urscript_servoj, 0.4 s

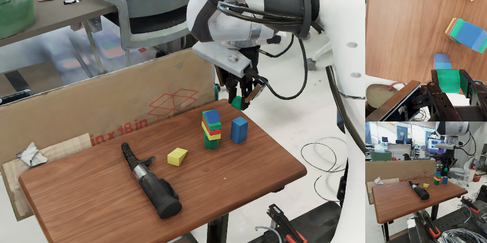R joints 5 27 -23 -110 14 135 48, 598 -175 130, 0 0 -100, 96 29 0, 29. Camera -187 406 839, 69 -38 -62, -48 -88 0
servoj([0.0920, 0.4761, -0.4014, -1.9252, 0.2428, 2.3585, 0.8367])
rq_move(166)

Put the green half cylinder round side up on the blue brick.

servoj([0.0845, 0.5385, -0.4041, -1.8946, 0.2846, 2.3819, 0.8978])
rq_move(255)
